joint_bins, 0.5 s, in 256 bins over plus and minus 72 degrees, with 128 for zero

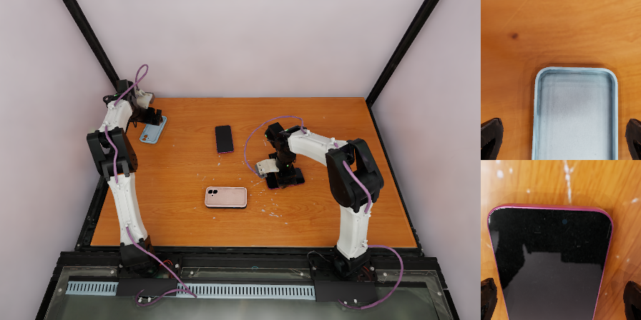R joints 28 116 79 -53 0 -75, 327 -132 24, 0 1 -100, 98 22 0, 87. L joints 13 147 131 -47 11 20, 593 417 46, 48 -8 -88, -16 -99 0, 88. Camera -115 2 857, 52 2 -85, 1 -100 -2

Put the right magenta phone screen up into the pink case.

128 130 130 126 128 127 255 128 128 128 128 128 128 255
